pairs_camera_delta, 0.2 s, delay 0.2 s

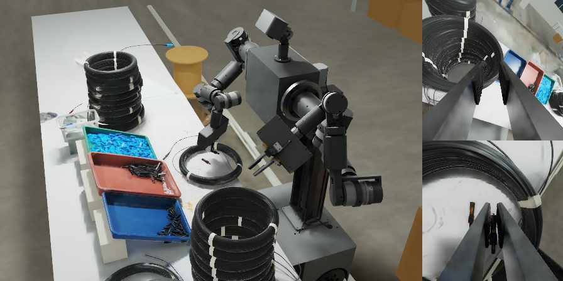R -8 36 2108, -13 63 76, 64 -54 56, 7. L 132 87 1386, -73 66 17, -59 -74 32, 18. Camera 1274, 0 -83 -56

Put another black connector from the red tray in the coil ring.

R: position x=+1 y=+20 z=+14 rotation rx=+0.7 ry=+0.2 rz=-0.3 grip=-5 | L: grip=-1
